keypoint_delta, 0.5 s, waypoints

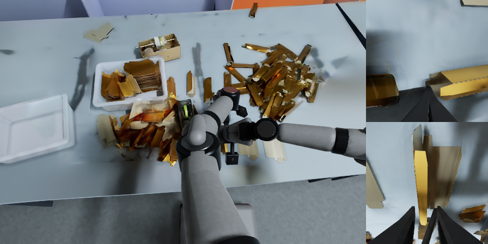R 170 712 281, -2 95 31, -100 -1 -3, 25. L 148 745 340, 0 97 -26, 0 -26 -96, 0. Camera 757, 0 90 43, 100 0 0

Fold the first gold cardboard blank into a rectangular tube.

R491514500507501499498501499 L498502500500500500500500500
